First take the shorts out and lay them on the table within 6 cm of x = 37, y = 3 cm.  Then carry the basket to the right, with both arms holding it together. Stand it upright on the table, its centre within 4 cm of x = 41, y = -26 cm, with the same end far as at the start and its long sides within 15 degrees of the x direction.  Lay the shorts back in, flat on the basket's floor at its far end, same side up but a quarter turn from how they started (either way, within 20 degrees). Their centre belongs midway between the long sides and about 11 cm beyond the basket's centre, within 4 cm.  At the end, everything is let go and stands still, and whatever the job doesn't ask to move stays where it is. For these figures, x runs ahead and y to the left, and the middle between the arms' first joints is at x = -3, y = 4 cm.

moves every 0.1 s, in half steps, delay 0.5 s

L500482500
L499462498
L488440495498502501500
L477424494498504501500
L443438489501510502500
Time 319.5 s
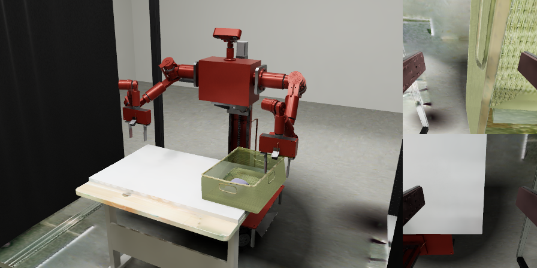C520 R407692747499600500412499547094e399663791 L582690632501600498411502545094e605663670

L414460486501516502500
L394478483501520502500
L382492482503524501500e459450483
L383506484503522501500e466452486
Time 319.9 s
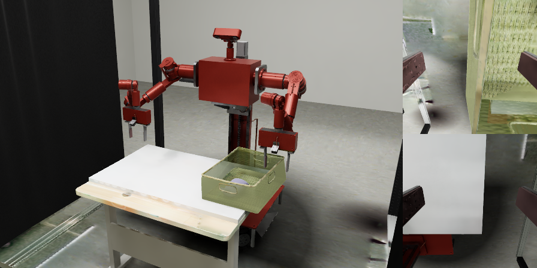C520 R407692747499600500412499547094e399663791 L581681633501600498411502546094e600658667

L391516485501518502500
L414534486499512503500
L430552491501506502500
L456544494
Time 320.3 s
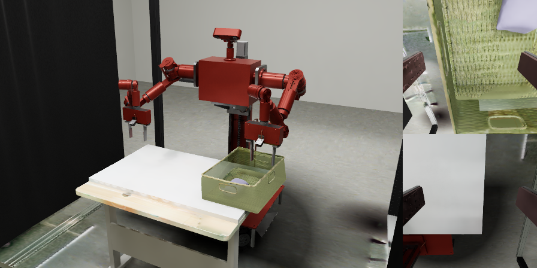C520 R407692747499600500412499547094e399663791 L562675630501600500418501557094e589648663

L475532495
L491516496e510500493
Le511496490
hold
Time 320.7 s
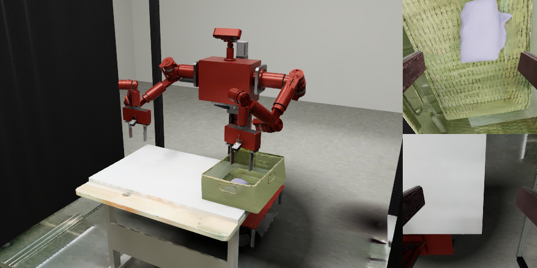C520 R407692747499600500412499547094e399663791 L540681627501600500426500567094e582641663

hold
L499498498
L497498499
hold
